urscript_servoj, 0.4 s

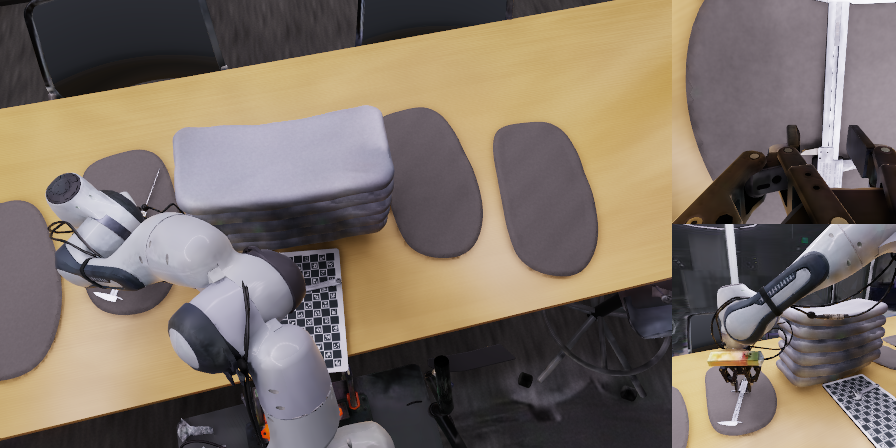R joints 16 37 29 -96 -24 127 71, 513 445 62, 1 -1 -100, 29 96 -1, 41. Camera -5 -5 1299, 42 -5 -91, -7 -100 2
servoj([0.2846, 0.6482, 0.5106, -1.6689, -0.4107, 2.2206, 1.2332])
rq_move(134)

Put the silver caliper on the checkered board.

servoj([0.3034, 0.6967, 0.5060, -1.6180, -0.4081, 2.2101, 1.2044])
